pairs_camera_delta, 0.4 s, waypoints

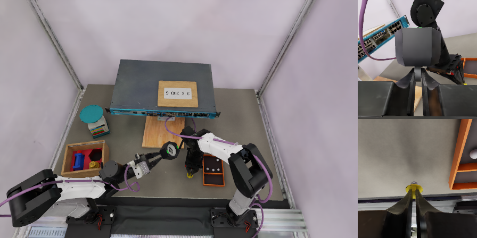R 56 252 940, -9 62 78, 97 22 -6, 5. L -61 139 793, 90 -43 4, 43 89 -12, 9. Camera 964, 3 -57 -82

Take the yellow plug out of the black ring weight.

R: position x=+3 y=+2 z=+19 rotation rx=+3.2 ry=+5.2 rz=+0.6 grip=-5 | L: grip=-9
